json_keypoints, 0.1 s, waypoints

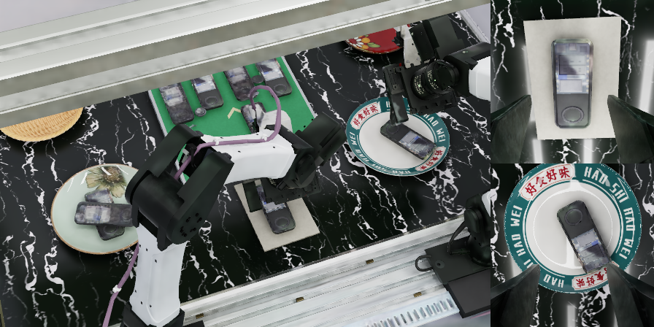R 267 -277 118, 56 1 -83, 1 -100 0, 64. L 214 12 57, 58 1 -81, 1 -100 -1, 78. Camera -522 323 1198, 57 -20 -80, -33 -94 0
{"right": {"points": [200.4, -277.9, 217.3, 266.7, -235.1, 117.6, 267.5, -318.8, 117.4]}, "left": {"points": [144.8, 10.8, 154.4, 214.8, -37.0, 56.4, 214.1, 60.7, 57.0]}}

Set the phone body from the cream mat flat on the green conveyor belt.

{"right": {"points": [201.0, -277.7, 217.9, 267.5, -235.0, 118.4, 268.0, -318.8, 118.0]}, "left": {"points": [144.3, 12.0, 153.9, 213.6, -35.4, 55.2, 213.1, 62.4, 56.3]}}
